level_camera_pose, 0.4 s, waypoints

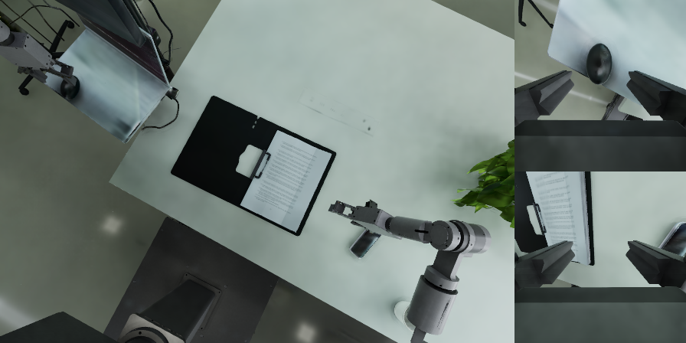R 257 953 46, -32 93 16, 84 36 -41, 73. L -593 877 439, 0 100 -3, 99 0 -10, 74. Camera 1084, 0 98 18, 100 0 0
R564738262468593516584536459073 L352719360500600497599500490074

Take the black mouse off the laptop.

R552754277456587522578549462073 L351718362500600499600500491074
